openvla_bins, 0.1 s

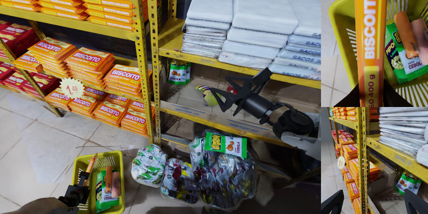R 194 -71 503, -67 -58 47, 74 -53 40, 75. L -412 427 833, -21 15 97, 94 32 16, 25. Base. Camera 1242, 0 -60 -80

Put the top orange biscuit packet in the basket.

128 128 128 128 128 128 216 126 135 134 124 128 119 37 128 128 128
